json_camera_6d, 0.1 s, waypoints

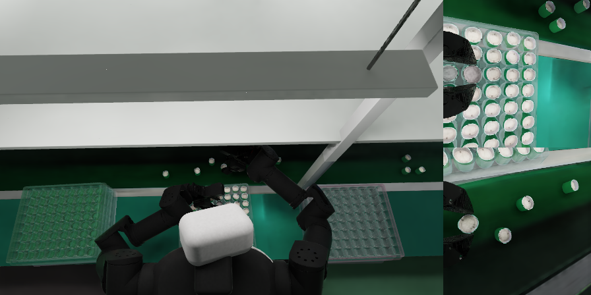R 12 93 1362, -48 24 84, 27 -87 40, 30. L -14 254 1268, 50 34 80, 7 90 -43, 30. Camera 1334, 0 -41 -91
{"right": {"position": [0.012, 0.093, 1.362], "rotation": [-0.832, -0.425, -0.357, 0.274, -0.874, 0.402], "gripper": 0.030}, "left": {"position": [-0.014, 0.254, 1.268], "rotation": [0.866, -0.270, -0.421, 0.074, 0.902, -0.426], "gripper": 0.030}}

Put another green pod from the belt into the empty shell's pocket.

{"right": {"position": [0.010, 0.084, 1.344], "rotation": [-0.833, -0.412, -0.370, 0.258, -0.880, 0.399], "gripper": 0.018}, "left": {"position": [-0.019, 0.247, 1.254], "rotation": [0.864, -0.264, -0.428, 0.073, 0.908, -0.412], "gripper": 0.021}}
